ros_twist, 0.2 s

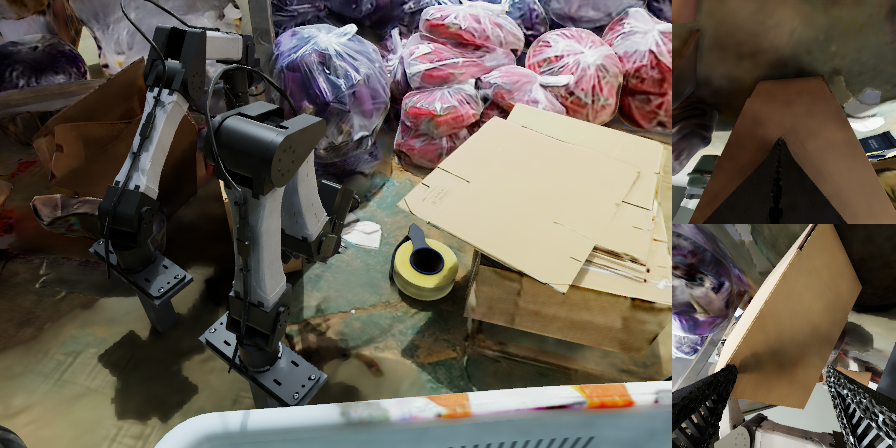R 247 17 210, 29 83 -47, -88 4 -48, 93. L 390 288 171, -27 -25 -93, 75 -66 -4, 0. Camera -252 -512 929, 55 44 -71, 62 -79 0

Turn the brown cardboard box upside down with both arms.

right_twist: {linear: {x: -0.010, y: -0.011, z: -0.002}, angular: {x: 0.04, y: -0.06, z: 0.04}}
right_gripper: {position: 0.094}
left_twist: {linear: {x: 0.005, y: 0.005, z: 0.010}, angular: {x: -0.08, y: 0.00, z: 0.09}}
left_gripper: {position: 0.000}
